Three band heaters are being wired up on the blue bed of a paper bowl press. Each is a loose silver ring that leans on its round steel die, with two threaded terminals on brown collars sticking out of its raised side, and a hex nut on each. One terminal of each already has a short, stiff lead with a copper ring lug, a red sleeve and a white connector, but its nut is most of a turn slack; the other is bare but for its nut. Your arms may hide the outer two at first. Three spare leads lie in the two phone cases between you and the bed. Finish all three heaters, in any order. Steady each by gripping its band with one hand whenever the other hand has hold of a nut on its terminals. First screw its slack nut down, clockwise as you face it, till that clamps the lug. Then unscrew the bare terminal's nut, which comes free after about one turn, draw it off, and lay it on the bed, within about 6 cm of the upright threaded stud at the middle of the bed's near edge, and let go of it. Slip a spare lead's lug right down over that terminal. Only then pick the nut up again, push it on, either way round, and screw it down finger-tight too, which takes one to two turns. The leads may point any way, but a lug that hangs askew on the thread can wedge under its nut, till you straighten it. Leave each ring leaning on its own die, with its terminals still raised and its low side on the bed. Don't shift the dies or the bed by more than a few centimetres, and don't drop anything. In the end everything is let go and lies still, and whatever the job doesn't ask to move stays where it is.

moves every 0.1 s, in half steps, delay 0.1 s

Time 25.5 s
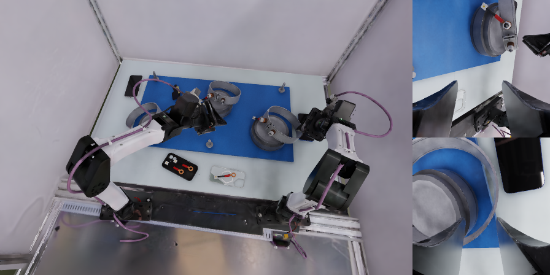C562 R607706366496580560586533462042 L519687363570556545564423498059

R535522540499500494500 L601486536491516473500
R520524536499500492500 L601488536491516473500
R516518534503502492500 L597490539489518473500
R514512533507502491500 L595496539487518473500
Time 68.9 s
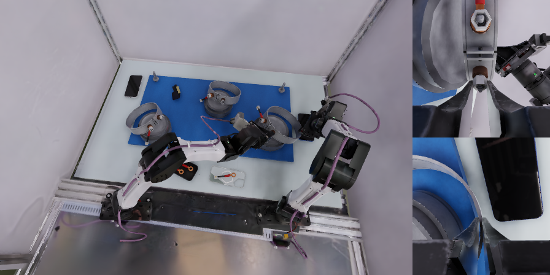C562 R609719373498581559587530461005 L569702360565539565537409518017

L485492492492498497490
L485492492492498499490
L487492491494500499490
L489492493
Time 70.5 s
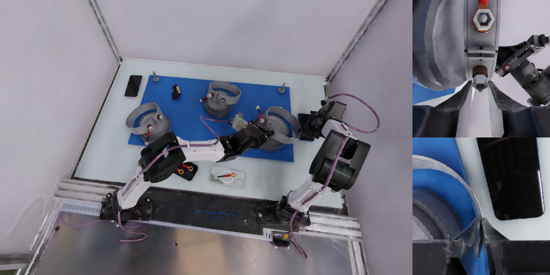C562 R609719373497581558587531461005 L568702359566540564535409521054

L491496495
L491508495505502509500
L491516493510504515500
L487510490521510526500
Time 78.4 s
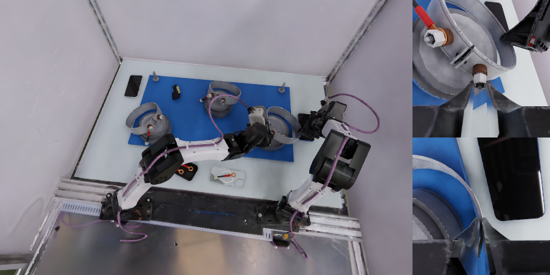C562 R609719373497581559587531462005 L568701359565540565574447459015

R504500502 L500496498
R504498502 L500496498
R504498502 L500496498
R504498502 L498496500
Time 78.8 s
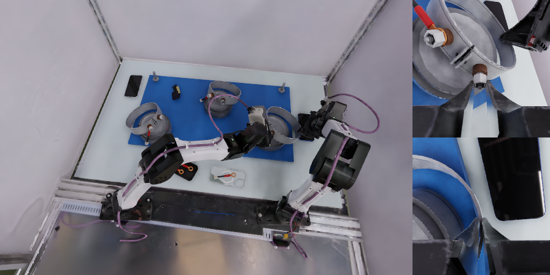C562 R609719373496581559587531462005 L568701359565540565574447459015

R504500502 L498496500
R504500502 L498496500
R504500502
R506500501 L498496500
R506498501 L498496502
R506498501 L497496504491492489490
R506498501 L495496509480484480490
R506500501 L495496507461476462490
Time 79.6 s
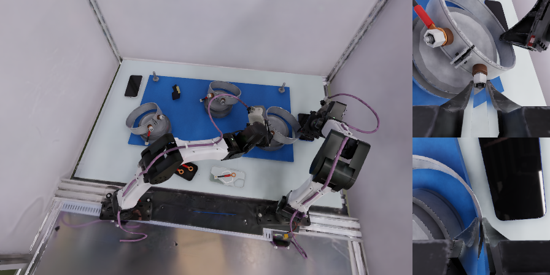C562 R608719373496581559587532462005 L568701358565541564573444462015

R508498501 L497498504449468448490
R508498501 L498498504440462437490
R510498501 L503496506436460433490
R512498501 L505500509440464439490
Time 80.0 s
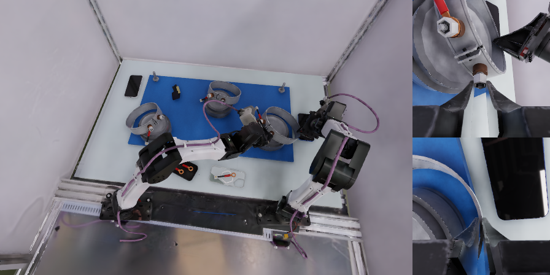C562 R608719373495581559587532463005 L567701358565542564560421490015

R512498501 L508504513449468446490
R512498501 L507502507465478462490
R510498501 L508500503481486474490
R510498501 L506498501492492483490
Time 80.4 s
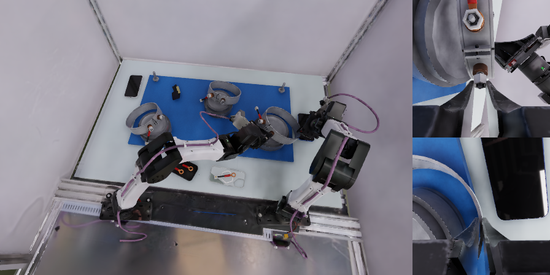C562 R608719373495581559587532463005 L567701358564543564544412516015

R510498501 L504498500497496488490
R510498501 L502498502501498492490
R510498501 L502498504501498494490
R510500501 L502498504
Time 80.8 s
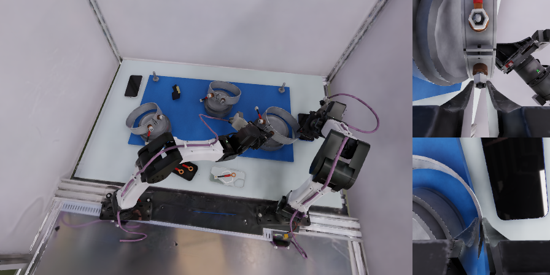C562 R608719373495581559587532463005 L567702358564542564541411517015

R510500501 L502498504
R510498501 L502498504
R508498501 L502498504
R510498501 L502498504
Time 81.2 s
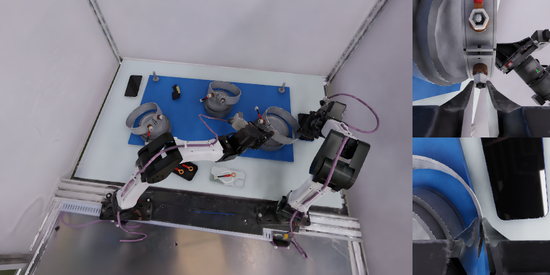C562 R608719373495581559587532463005 L567702358565542564541410517015

R510498501 L502498502
R508500501 L504498502
R508500501 L504498502
R508500501 L504498502
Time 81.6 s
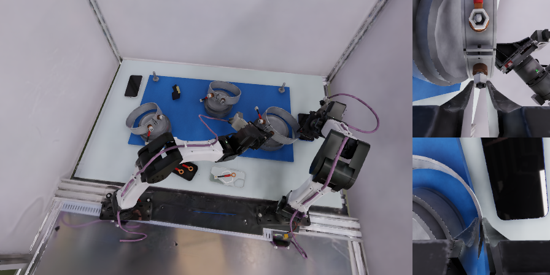C562 R608719373495581559587532463005 L567702358565541564540410517015

R508500501 L502498502
R508498501 L504498502
R508498501 L502498502502500498540
R508500501 L504498502502500498540
R506498501 L502500502500500500539
L498514500498500504506
R488500501500494502496 L496524498497500508500
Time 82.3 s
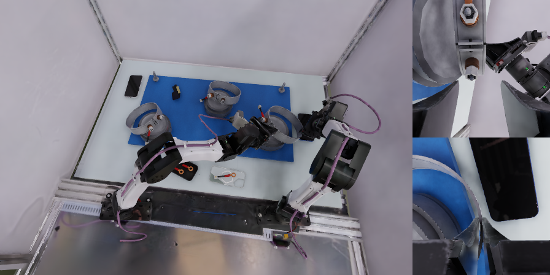C562 R611719372501581558586529458005 L568698359567537565536408515058

R484500502500492504496 L496526498497500508500
R482500502500490504496 L496524498497500508500
R484500502500492504496 L496524498497500508500
R484500502500492504496 L499524506506504515500
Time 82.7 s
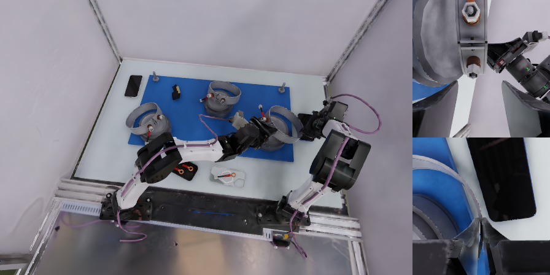C562 R611719373501581558586529458005 L568699359566539564538409516058

R484500502500492504496 L501522512513506521500
R484500502500492504496 L504518516519510522500
R486500500500492504496 L507518509525514527500
R488500497500494504496 L506528503528518535500
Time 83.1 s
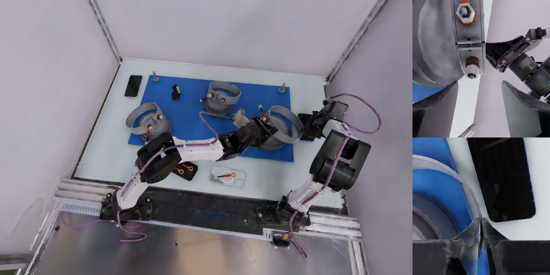C562 R611719373501581559587528459005 L568697359566538565543410508058

R490502497498496504496 L504534502533520540500
R488502497498496504496 L504536502536520544500
R489502495 L502540502536522544500
R489502495 L500542502536520546500
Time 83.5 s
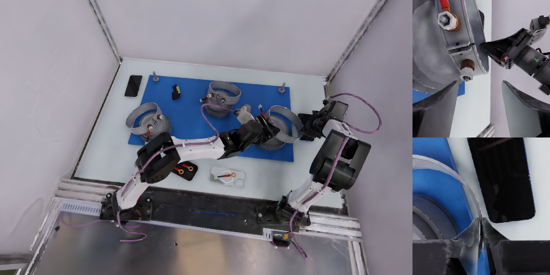C562 R611718373501581559587528459005 L569695360567537565555417491058

R489502495 L500542502536520546500
R489502495 L502542502538520546500
R489502495 L502540502538520546500
R489502495 L502540502538520546500
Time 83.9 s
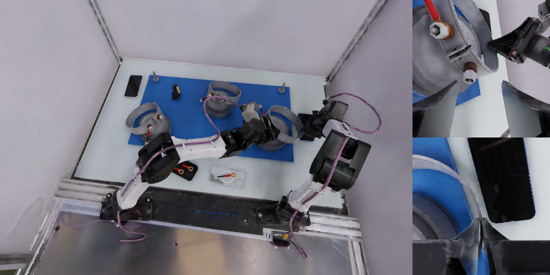C562 R611718373501581559587528460005 L569696359567538564567433469058

R491502495 L500540504538520546500
R491502495 L498538504540520546500
R493502495 L498538504540518546500
R496502497 L499538506540518546500
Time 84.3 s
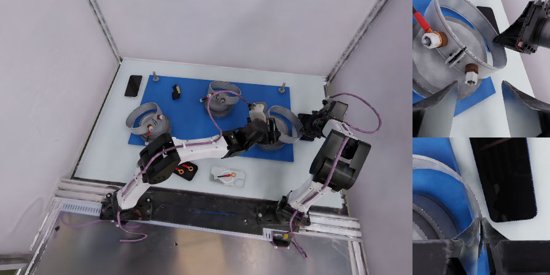C562 R611718373500581559587529461005 L569696359567538563572449454058

R498502496 L501538506528512535500
L499538508519506526500
L497538510510500517500
L497536510508498513500
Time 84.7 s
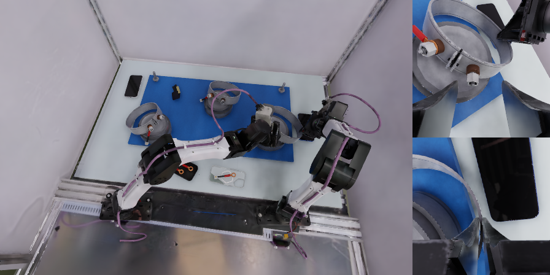C562 R610719373499581559587529461005 L570696358567539563574462444058

L499534510505498509500
L499532508503498508500
L501530506503498506500
L500518504
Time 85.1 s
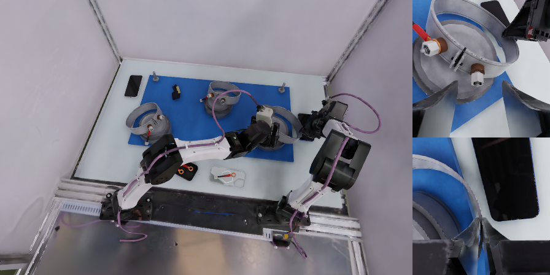C562 R610719373499581558587530461005 L569700359566541564576466444058

L500502504
L502490502
L502490502
L504490500
